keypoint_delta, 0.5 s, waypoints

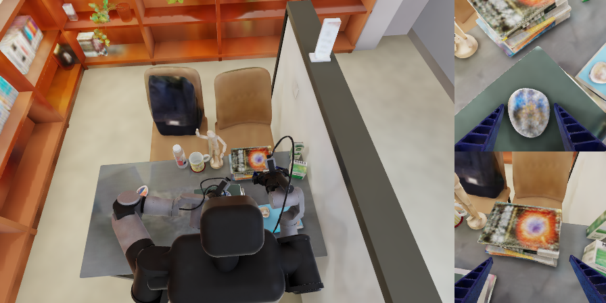R 167 1112 543, -18 60 78, 97 -2 24, 103. L -27 1194 438, 37 77 52, 82 0 -58, 69. Camera 1336, -1 86 50, 100 2 0

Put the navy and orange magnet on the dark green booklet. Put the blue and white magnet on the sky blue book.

L462470509499501500498500500
